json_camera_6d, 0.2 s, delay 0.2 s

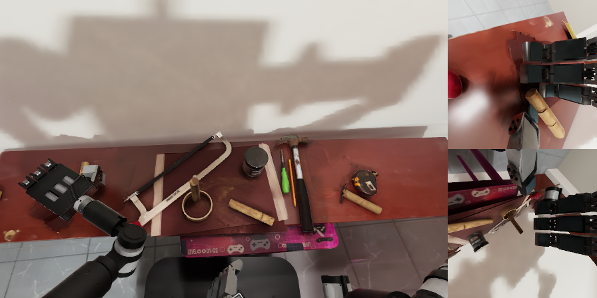R -1 305 553, -32 -53 79, 39 68 62, 28, tips -111 -68 128, -100 -101 128, -76 -118 128, -53 -137 120. L -436 121 749, -5 49 87, -99 11 -12, 0, tips -114 73 124, -103 103 115, -52 84 98, -31 104 94. Base. Camera 734, 6 -49 -87
{"right": {"position": [-0.001, 0.305, 0.553], "rotation": [0.863, -0.506, 0.010, 0.392, 0.681, 0.619], "gripper": 0.028, "thumb": [-0.111, -0.068, 0.128], "index": [-0.100, -0.101, 0.128], "middle": [-0.076, -0.118, 0.128], "ring": [-0.053, -0.137, 0.120]}, "left": {"position": [-0.436, 0.121, 0.749], "rotation": [0.151, 0.866, -0.476, -0.987, 0.106, -0.121], "gripper": 0.000, "thumb": [-0.114, 0.073, 0.124], "index": [-0.103, 0.103, 0.115], "middle": [-0.052, 0.084, 0.098], "ring": [-0.031, 0.104, 0.094]}, "base": [0.000, 0.000, 0.000]}

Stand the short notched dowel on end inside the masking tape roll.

{"right": {"position": [-0.001, 0.304, 0.553], "rotation": [0.862, -0.506, 0.010, 0.392, 0.681, 0.619], "gripper": 0.027, "thumb": [-0.112, -0.069, 0.128], "index": [-0.100, -0.101, 0.128], "middle": [-0.076, -0.118, 0.128], "ring": [-0.053, -0.137, 0.120]}, "left": {"position": [-0.435, 0.116, 0.742], "rotation": [0.155, 0.865, -0.478, -0.986, 0.109, -0.123], "gripper": 0.000, "thumb": [-0.114, 0.073, 0.124], "index": [-0.103, 0.103, 0.115], "middle": [-0.052, 0.084, 0.098], "ring": [-0.031, 0.104, 0.094]}, "base": [0.000, 0.000, 0.000]}
